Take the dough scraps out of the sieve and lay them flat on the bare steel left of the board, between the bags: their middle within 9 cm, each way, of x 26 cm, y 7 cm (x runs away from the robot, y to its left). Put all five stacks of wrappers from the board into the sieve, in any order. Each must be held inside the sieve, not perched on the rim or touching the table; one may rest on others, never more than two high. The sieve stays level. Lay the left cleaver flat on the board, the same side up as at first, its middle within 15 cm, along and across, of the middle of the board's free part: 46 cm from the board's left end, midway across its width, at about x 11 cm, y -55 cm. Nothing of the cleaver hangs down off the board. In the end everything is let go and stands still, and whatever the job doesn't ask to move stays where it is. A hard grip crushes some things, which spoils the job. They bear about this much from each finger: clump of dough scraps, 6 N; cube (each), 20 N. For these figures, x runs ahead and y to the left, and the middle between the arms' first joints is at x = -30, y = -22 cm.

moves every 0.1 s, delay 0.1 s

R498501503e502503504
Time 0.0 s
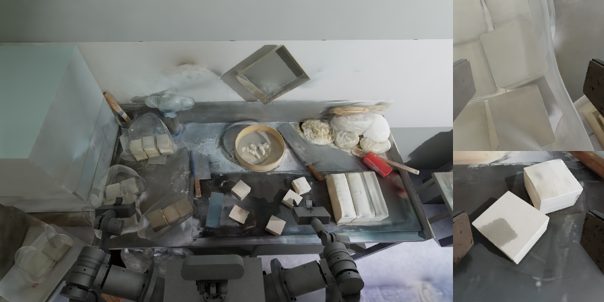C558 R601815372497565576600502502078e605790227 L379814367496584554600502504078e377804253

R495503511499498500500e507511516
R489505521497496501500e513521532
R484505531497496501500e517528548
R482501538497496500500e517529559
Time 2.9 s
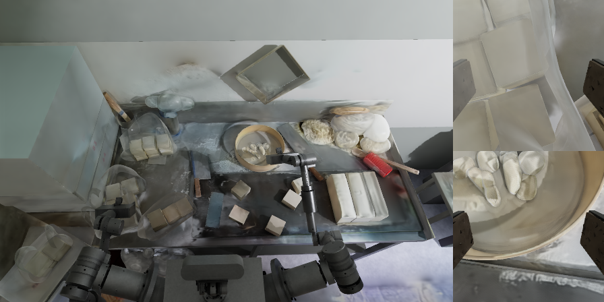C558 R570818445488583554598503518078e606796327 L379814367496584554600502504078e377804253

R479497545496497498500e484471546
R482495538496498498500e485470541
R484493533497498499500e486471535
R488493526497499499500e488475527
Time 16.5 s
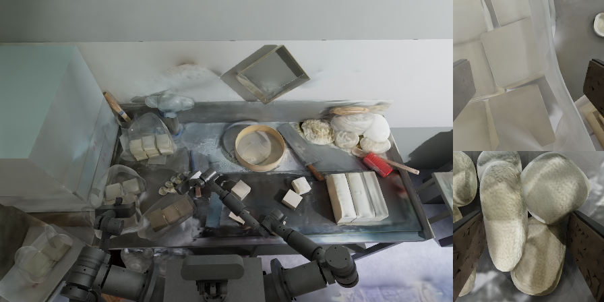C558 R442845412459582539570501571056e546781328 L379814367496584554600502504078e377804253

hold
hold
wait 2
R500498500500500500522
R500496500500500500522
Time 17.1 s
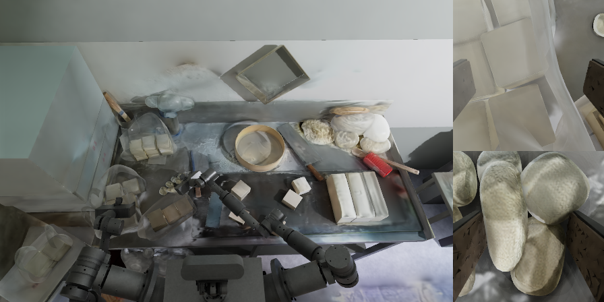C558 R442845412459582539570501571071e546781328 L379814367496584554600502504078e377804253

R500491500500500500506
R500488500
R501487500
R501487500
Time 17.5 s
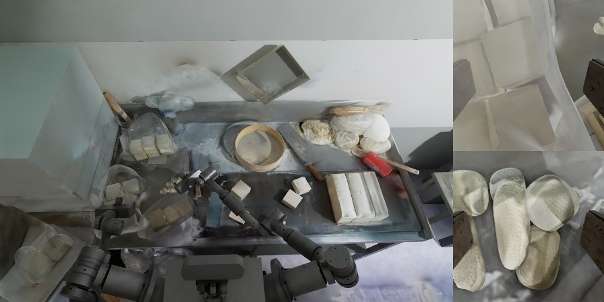C558 R441840412458582539570501572078e546781328 L379814367496584554600502504078e377804253

R500490500
R500490500
R500487501
R500486501
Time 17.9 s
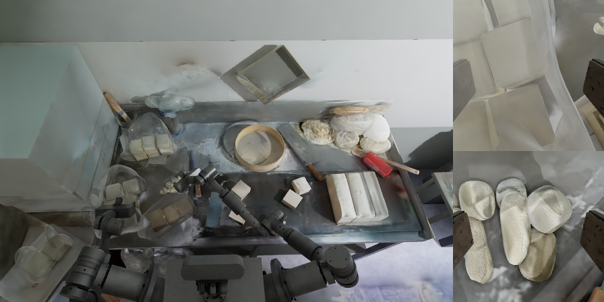C558 R441835412458582539570501571078e546781328 L379814367496584554600502504078e377804253

R501487500
R501487500
R500486500
R500486500
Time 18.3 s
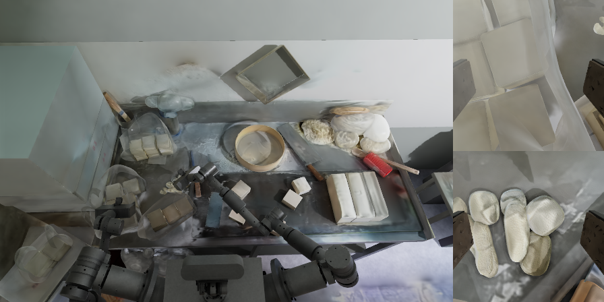C558 R441829412458582539570501571078e546780329 L379814367496584554600502504078e377804253

R500487500
R500487500
R500486500
R500486500
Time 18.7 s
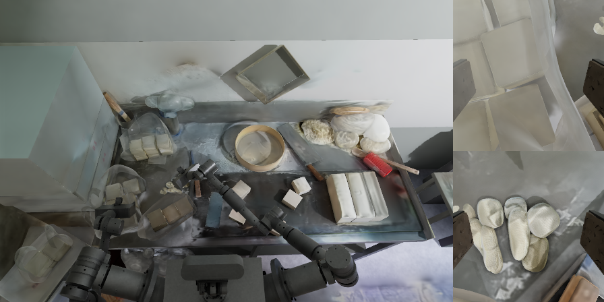C558 R441823412458582539570501571078e546779330 L379814367496584554600502504078e377804253

R500486500
R500487500
R500486501
R500492500
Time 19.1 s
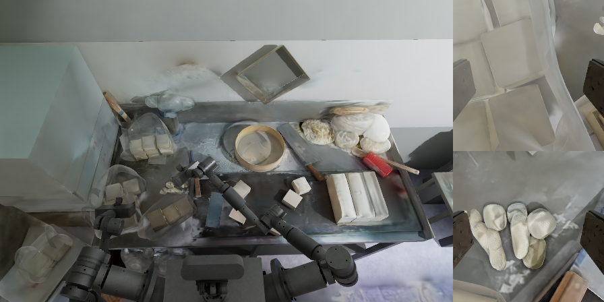C558 R441817412459582539570501571078e545777331 L379814367496584554600502504078e377804253

R500498500
hold
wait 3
R503501499499499500500e502501500
R512502496497499501500e507507498
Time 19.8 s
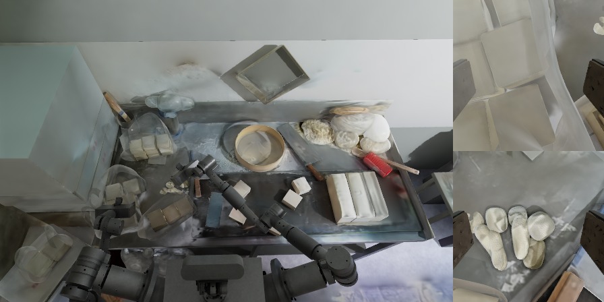C558 R441816412458582539570501572078e546778331 L379814367496584554600502504078e377804253

R523504493495499502500e514515494
R535507489493498502500e520522490
R546508484492497503500e526527486
R555508479492496503500e532531481
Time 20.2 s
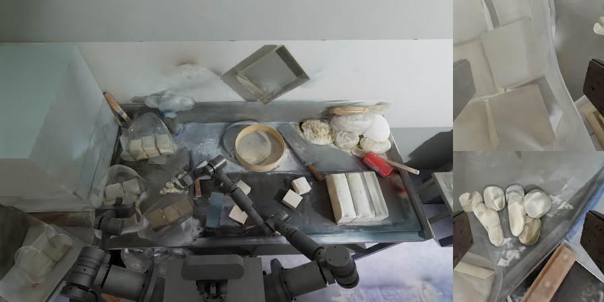C558 R455818407454584530567511574078e554786327 L379814367496584554600502504078e377804253

R564508475493495503500e535532475
R570508469494495503500e537532469
R573507463495495502500e537530465
R573505457496494502500e537527461
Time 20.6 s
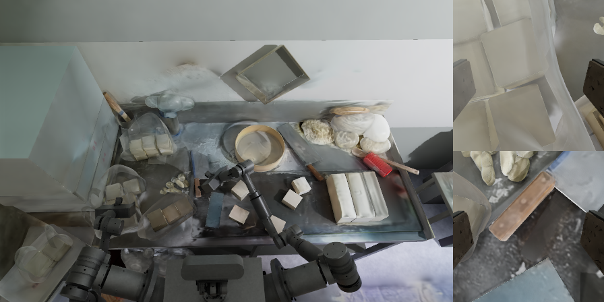C558 R484819394448584518559520578078e569799315 L379814367496584554600502504078e377804253

R571503454497493501500e535522459
R565502452498493500500e532517460
R556501454500493499500e528513462
R545500459500494498500e522509468
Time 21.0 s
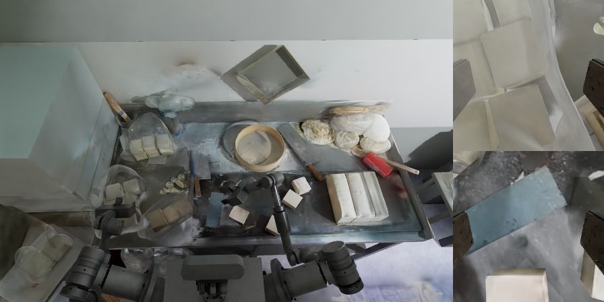C558 R512819375446584510550522584078e582807300 L379814367496584554600502504078e377804253

R532499469500496498500e516505476
R519500482500497499500e509503485
R507501493e503501494
R501501498
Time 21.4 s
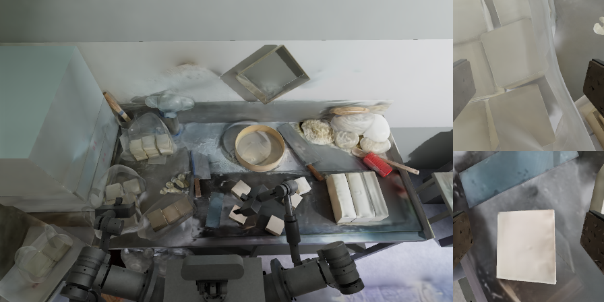C558 R521819366447584508547521586078e587809292 L379814367496584554600502504078e377804253

hold
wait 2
R500505499
R500511497
R500513496
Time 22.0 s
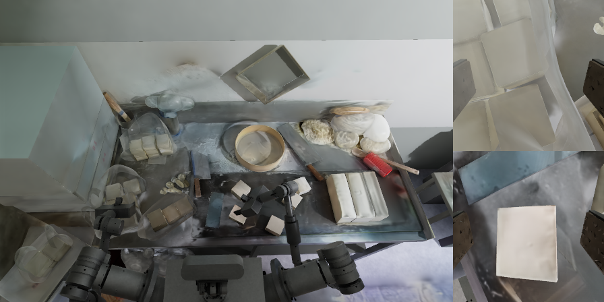C558 R521821366447584508546521586078e588809290 L379814367496584554600502504078e377804253

R500514495
R500514495
R500513496
R500512497
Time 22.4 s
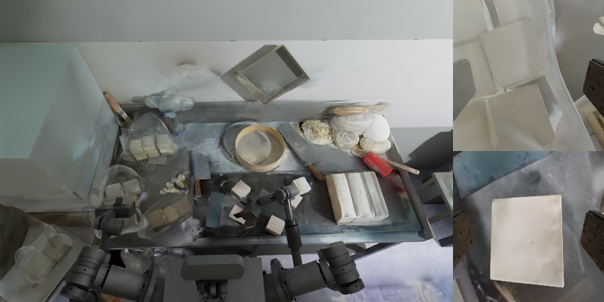C558 R521827364447585508547521586078e589809286 L379814367496584554600502504078e377804253

R500507498
R500506499
R499508500
R500506499
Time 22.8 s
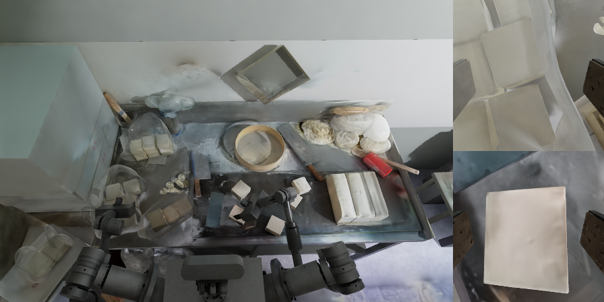C558 R521830364447585508547521586078e590809284 L379814367496584554600502504078e377804253

R500503499
R500504499
R499503498
R498501496
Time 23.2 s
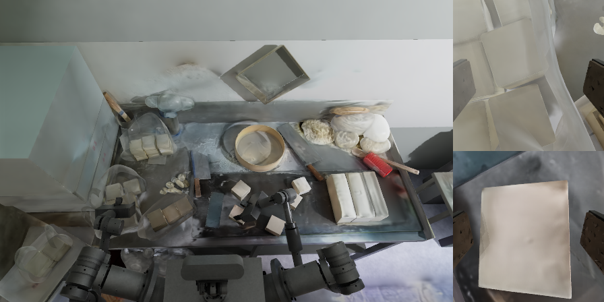C558 R521832363447585508547521586078e590809282 L379814367496584554600502504078e377804253

R498500496501500500500
R499501498502500499500
R499502499505500497500
R499503499507500496500
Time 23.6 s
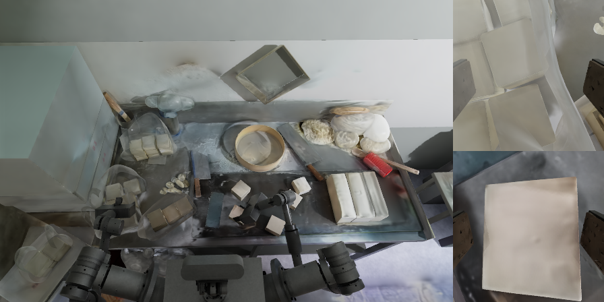C558 R520833362449585511547517587078e591809279 L379814367496584554600502504078e377804253

R499504498507500496500
R500505499507500496500
R500503499505500497500
R500503499503500498500
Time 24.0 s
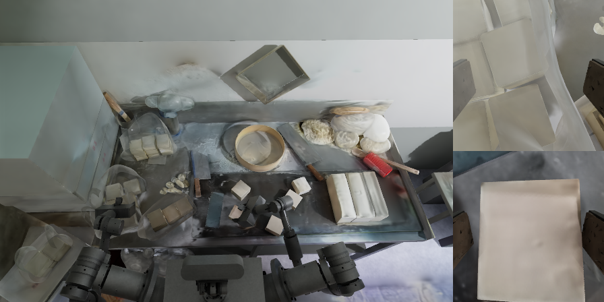C558 R520834361453586519548506588078e592809275 L379814367496584554600502504078e377804253

R500503500
R500504500502500499500
R500504499503500498500
R500504499
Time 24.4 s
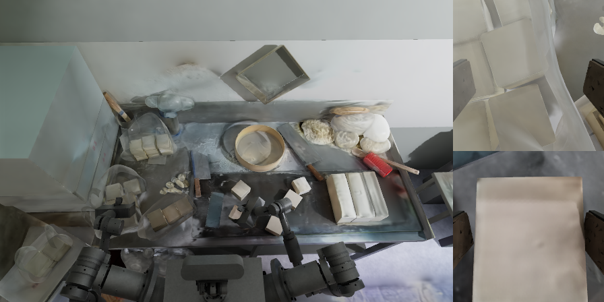C558 R520836361455587522548502588078e593809273 L379814367496584554600502504078e377804253

R500503500
R500503500
R500504500
R500504500
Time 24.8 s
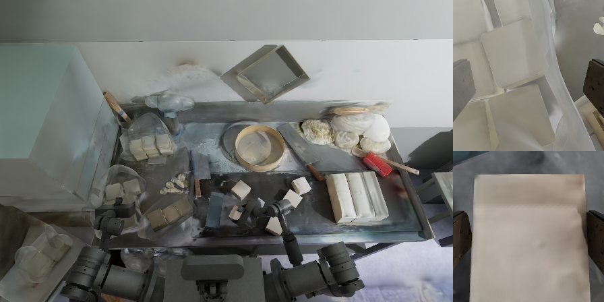C558 R520836361456587523548501588078e593809272 L379814367496584554600502504078e377804253

R500504500
R500503500
hold
hold
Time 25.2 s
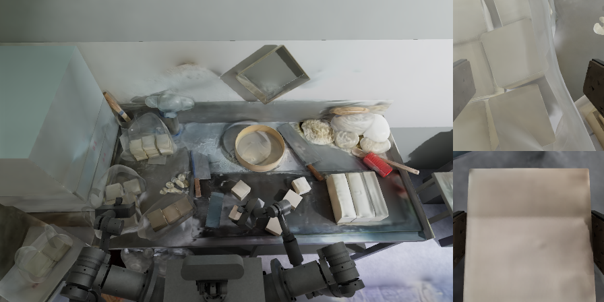C558 R520838361456587523548501588078e594809271 L379814367496584554600502504078e377804253

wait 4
R500500500501500500495
R500500500501500500495
R500500500500500500495
R500500500500500500495
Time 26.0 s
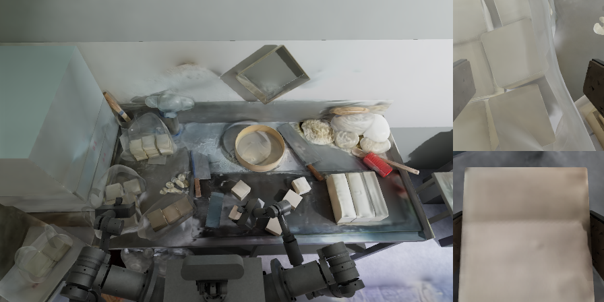C558 R520838362456586524548500588073e594809271 L379814367496584554600502504078e377804253

R500500500500500500495
R500500500500500500495
R500500500500500500508
R500500500
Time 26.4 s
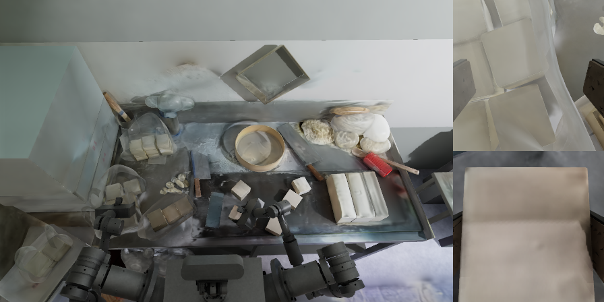C558 R520838362456586524548500588072e594809271 L379814367496584554600502504078e377804253

hold
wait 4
R499492502e499501506
R498470505e495502521
R497447506e491502538
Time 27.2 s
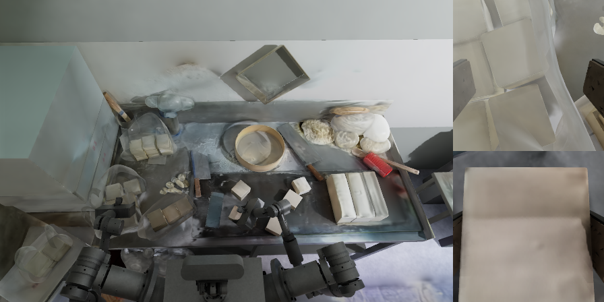C558 R520834361457587522548501588072e592809277 L379814367496584554600502504078e377804253

R497434504e487500548
R499433500e485497550
R501444497e487495542
R501465497e491496527
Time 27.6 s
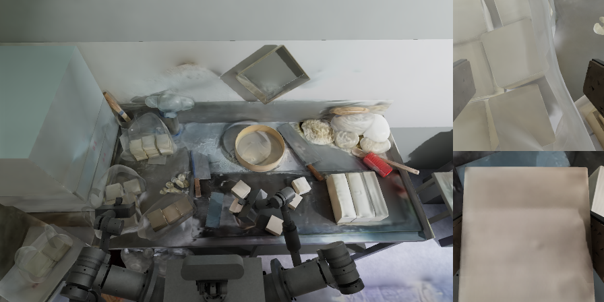C558 R520807361456587523548501588072e588809292 L379814367496584554600502504078e377804253

R501487499e497498510
R500497500
hold
hold
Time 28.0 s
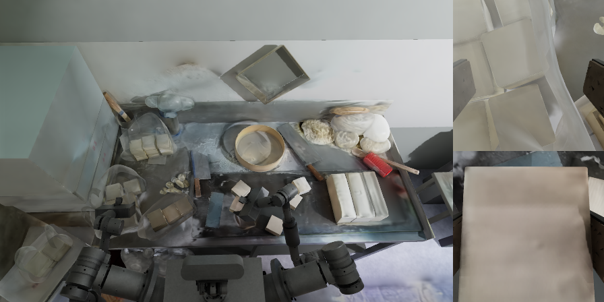C558 R520804361456587523547501588072e586808298 L379814367496584554600502504078e377804253

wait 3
R500501504e501500501
R500504514500503500500e501499506
R501507527500506500500e500498512
R503510541499508499500e499496518
R504512553499510499500e499494525
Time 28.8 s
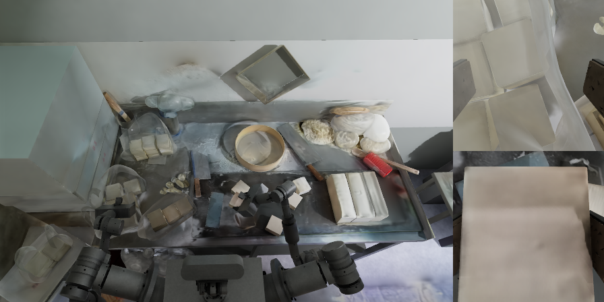C558 R520806372458587525554501584072e586807303 L379814367496584554600502504078e377804253

R506512562500511499500e499492529
R509514569499513499500e499489532
R512514575500515499500e498487535
R515513579500515499500e498484536
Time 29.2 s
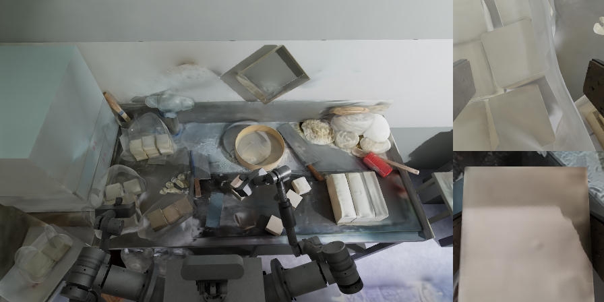C558 R524813401466588532570501572072e585802316 L379814367496584554600502504078e377804253

R517512579500515500500e497481538
R519510578501515500500e497479538
R520509575501515499500e495476537
R521507572501515499500e494474537
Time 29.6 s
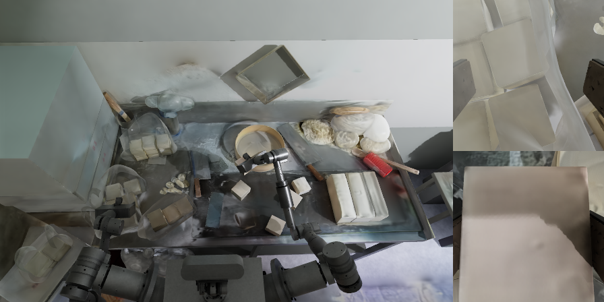C558 R531819435475588539585500553072e584794331 L379814367496584554600502504078e377804253

R520505566501513500500e495473534
R518503559501512500500e495472532
R516501551501511500500e495472528
R513500544501509500500e495473525
